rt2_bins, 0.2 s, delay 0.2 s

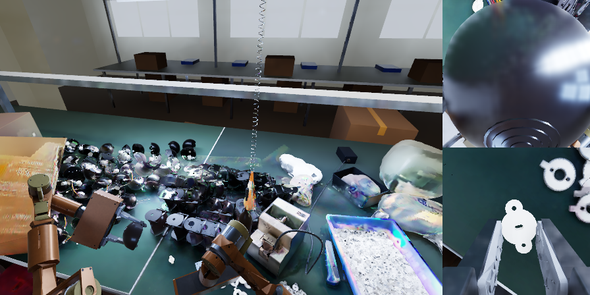R 556 61 60, 30 14 -95, 38 -93 -2, 16. L 682 301 138, -9 -89 -44, 54 -42 73, 66. Base. Camera 247 -1 713, 86 2 -52, 2 -100 -1

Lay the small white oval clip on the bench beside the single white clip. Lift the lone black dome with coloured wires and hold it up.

0 135 159 117 129 126 159 217 112 111 139 86 100 107 68 128 128 128
